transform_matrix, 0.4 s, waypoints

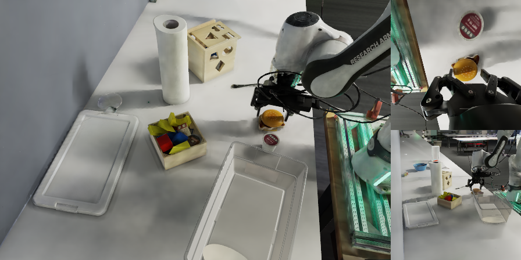R 343 -57 28, 0 -1 -100, 100 -4 0, 83. Camera 458 595 725, 12 -61 -78, -98 -20 1
matrix: 0.035 0.999 -0.002 0.343 0.999 -0.035 -0.009 -0.057 -0.009 -0.002 -1.000 0.028; gripper: 0.083

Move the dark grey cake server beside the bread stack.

matrix: 0.033 0.999 -0.003 0.343 0.999 -0.033 -0.006 -0.056 -0.006 -0.002 -1.000 0.032; gripper: 0.082
